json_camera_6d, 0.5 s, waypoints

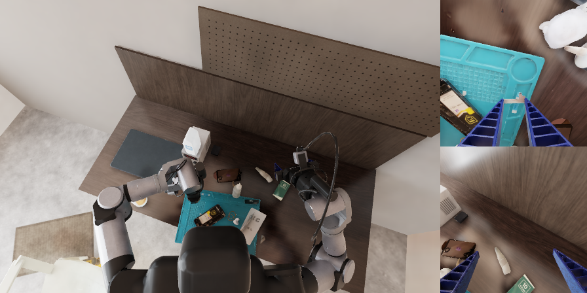R 275 59 1033, -22 -47 86, 96 -25 11, 103. L -109 219 1185, -1 42 91, -8 -90 42, 31. Camera 1216, 1 -42 -91
{"right": {"position": [0.275, 0.059, 1.033], "rotation": [-0.168, -0.847, -0.504, 0.961, -0.255, 0.109], "gripper": 0.103}, "left": {"position": [-0.109, 0.219, 1.185], "rotation": [-0.996, 0.073, -0.043, -0.085, -0.904, 0.419], "gripper": 0.031}}

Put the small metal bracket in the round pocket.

{"right": {"position": [0.275, 0.059, 1.033], "rotation": [-0.168, -0.847, -0.504, 0.961, -0.255, 0.109], "gripper": 0.103}, "left": {"position": [-0.139, 0.212, 1.195], "rotation": [-1.000, -0.001, -0.012, -0.004, -0.906, 0.423], "gripper": 0.025}}
